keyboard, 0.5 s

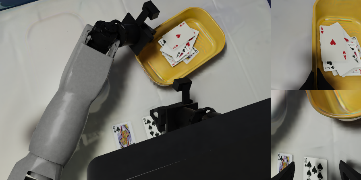R 78 937 154, -52 78 34, 85 46 26, 67. L 49 930 386, 64 69 34, 56 -12 -82, 4. Camera 990, 0 97 22, 100 0 0

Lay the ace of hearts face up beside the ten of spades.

R> d20 r41 w38 i9 e1 l4 L> x4
